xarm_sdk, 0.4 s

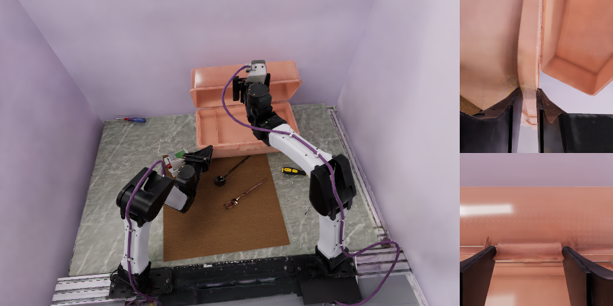R 571 -101 332, 100 2 0, 2 -100 0, 68. L 453 61 113, 97 -23 -5, 5 -1 100, 14. Camera -117 5 946, 55 -3 -84, -8 -100 -2
right.set_servo_cartesian([571.2, -101.3, 331.7, 68.4, -89.7, 112.6])
right.set_gripper_position(676)
left.set_servo_cartesian([452.7, 60.6, 112.8, 92.8, 0.0, 76.9])
left.set_gripper_position(144)

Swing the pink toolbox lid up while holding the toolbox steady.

right.set_servo_cartesian([614.9, -99.0, 344.0, 168.6, -89.6, 13.8])
right.set_gripper_position(494)
left.set_gripper_position(0)
